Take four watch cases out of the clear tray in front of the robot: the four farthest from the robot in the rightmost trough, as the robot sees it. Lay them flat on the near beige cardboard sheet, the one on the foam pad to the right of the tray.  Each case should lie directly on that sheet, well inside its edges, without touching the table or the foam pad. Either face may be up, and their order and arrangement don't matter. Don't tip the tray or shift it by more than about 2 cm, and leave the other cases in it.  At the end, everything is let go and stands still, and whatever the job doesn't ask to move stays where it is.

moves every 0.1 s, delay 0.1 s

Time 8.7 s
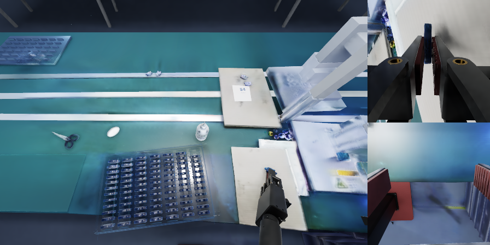C563 R654634235499600500600501501087e680602189 L592650273549560563477579443008e469597191

L495498494500500500505
L491498489e486499507
L481490489498499500500e477496512
L470482493497499500500
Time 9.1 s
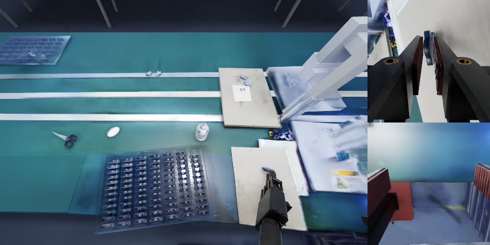C563 R654634235499600500600501501087e680602189 L589648270550560562477578442011e465596193

L455479502490495499500
L443481511483492498500
L437483517479490497500
L436484519477489497500
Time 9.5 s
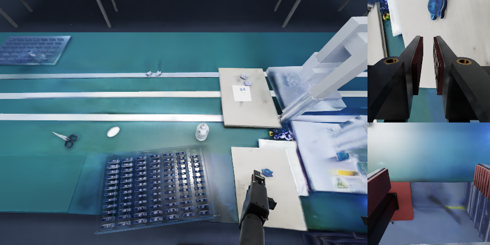C563 R654634235499600500600501501087e680602189 L570642270546571554483567427011e453593199

L435487520476488497500
L436489520475488497500
L436493520475488497500
L436494521476488497500
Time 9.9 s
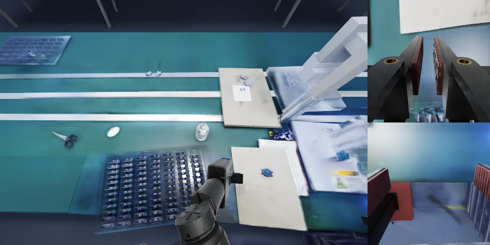C563 R654634235499600500600501501087e680602189 L543638277541585533498537407011e442585205

L437499520479490498500
L439502519481490498500
L452512516488493498500
L466519514495497499500
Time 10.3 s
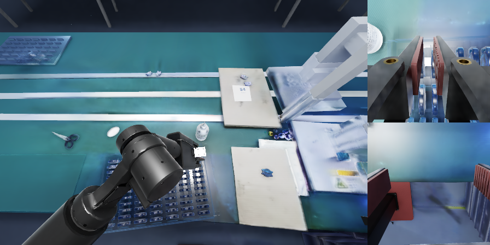C563 R654634235499600500600501501087e680602189 L518639285540590514512510401011e437577209

L484520507
L498518502
L502510501
L501503500
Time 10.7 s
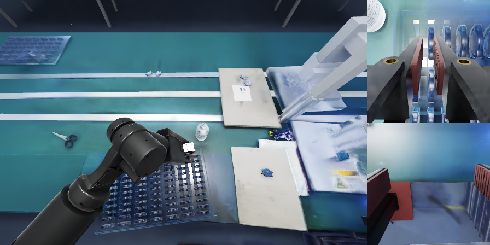C563 R654634235499600500600501501087e680602189 L513646288541591512513507401011e436577209

hold
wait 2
L501504498
L501507497
L501509498
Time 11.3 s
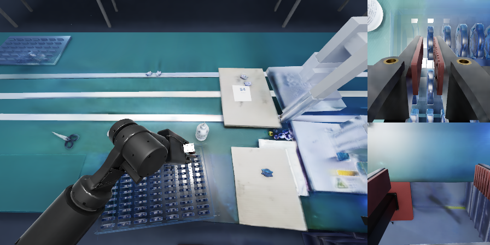C563 R654634235499600500600501501087e680602189 L513647288541591512513507401011e436578209

L501510500
L501507500
L500507500
L501508501
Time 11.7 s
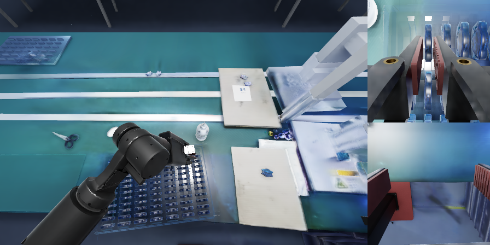C563 R654634235499600500600501501087e680602189 L513650288541591512514507401011e436579209

L500506500
hold
hold
hold
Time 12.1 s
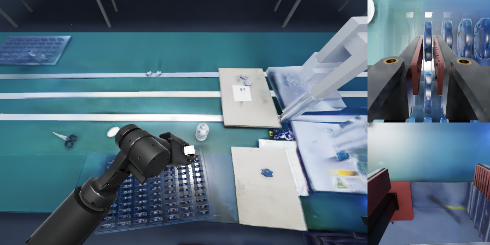C563 R654634235499600500600501501087e680602189 L513652288541591512514506401011e437580208

hold
L500499500500500500496
hold
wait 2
L500493500
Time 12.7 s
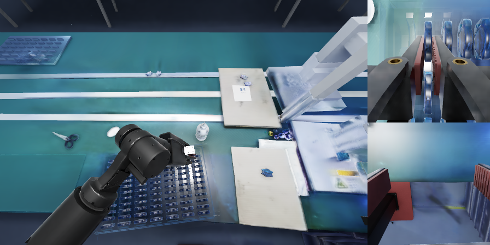C563 R654634235499600500600501501087e680602189 L513652288541591512513507401008e437580208

L500487499
L502475498
L503465497
L523468490506503500500
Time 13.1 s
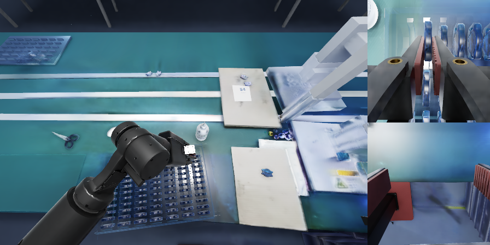C563 R654634235499600500600501501087e680602189 L513648287540591511514506401008e436579209

L542474484511505501500
L555484477515508502500
L558492475518509502500
L559498474520510502500
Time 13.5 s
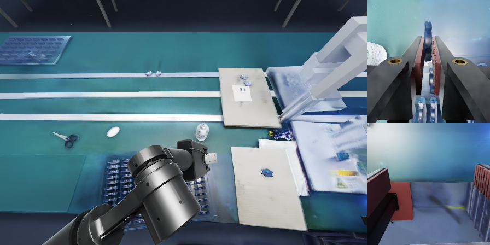C563 R654634235499600500600501501087e680602189 L531635281540588524507523403008e438581208

L559501474521511502500
L560504474522511503500
L560506473522511503500
L560509473521511502500
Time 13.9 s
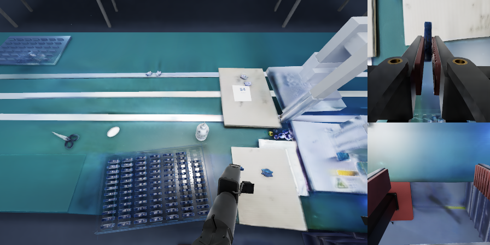C563 R654634235499600500600501501087e680602189 L552635273542580542495549413008e444587204

L559512473520510502500
L556517474519509502500
L554520475518509502500
L542523481512506502500
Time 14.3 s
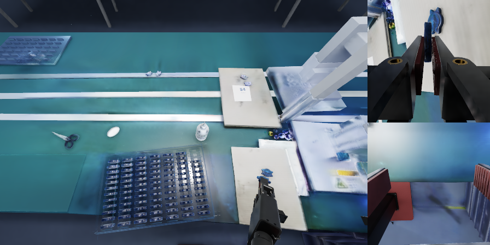C563 R654634235499600500600501501087e680602189 L579640262548564560481574435008e456595197

L533524485507504502500
L520521491503502501500
L509517495
L502509498e502497502
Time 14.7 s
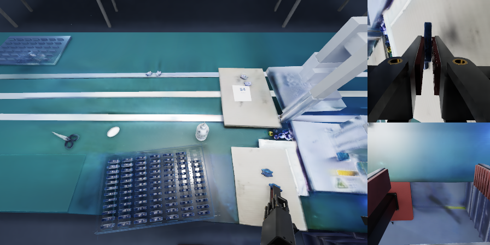C563 R654634235499600500600501501087e680602189 L590648257550560563477579443008e465598192

L500503499e500495504
hold
hold
hold
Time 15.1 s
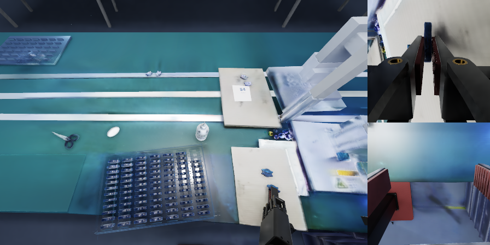C563 R654634235499600500600501501087e680602189 L590651256549560563476579443008e465598192

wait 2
L500500501500500500506
L500499500500500500506
L495498494500500500505
L491498489
L480489491498499500500e481496510
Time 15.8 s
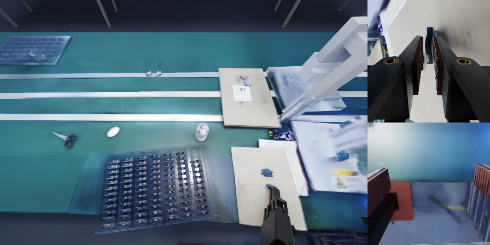C563 R654634235499600500600501501087e680602189 L590649255550560563477579443011e463597193

L469482495496498500500e473492515
L454479509490495499500
L444480519483492498500
L438483527479490498500
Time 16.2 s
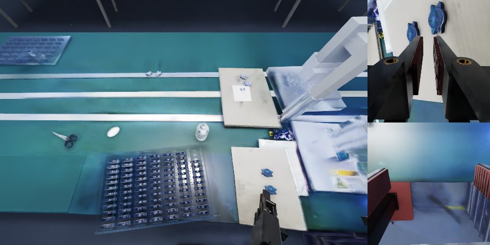C563 R654634235499600500600501501087e680602189 L575644254547567558480572433011e453595197

L439485527477489497500
L437487529476488497500
L437489530476488497500
L437492530476488497500
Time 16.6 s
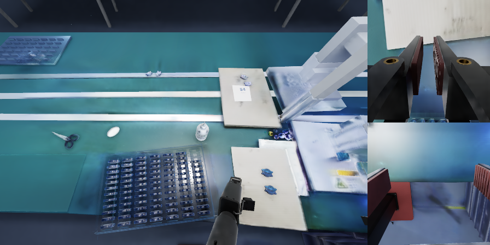C563 R654634235499600500600501501087e680602189 L550640264542582539494545411011e439587204

L438495529476488497500
L439499529478489497500
L440502528480490497500
L452512523488493499500
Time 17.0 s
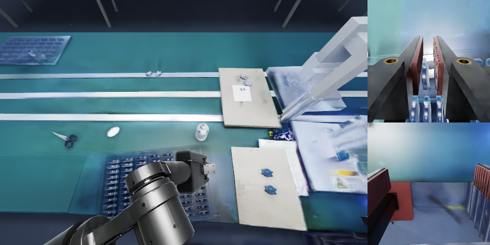C563 R654634235499600500600501501087e680602189 L524639276540590517509514401011e431580208

L466519519496497499500
L485520510
L497519504
L503510501
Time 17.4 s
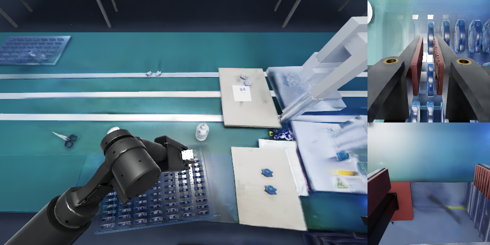C563 R654634235499600500600501501087e680602189 L512646282541591512513507401011e429579208

L502503499
hold
hold
L501503500
L502505499
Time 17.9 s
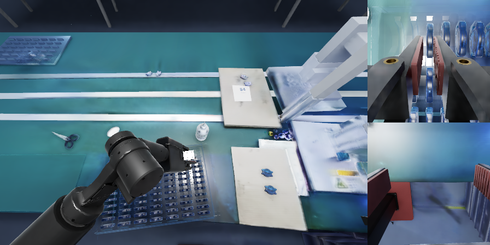C563 R654634235499600500600501501087e680602189 L513647283541590512513507401011e429579208

L502508499
L502509501
L503509501
L503508500
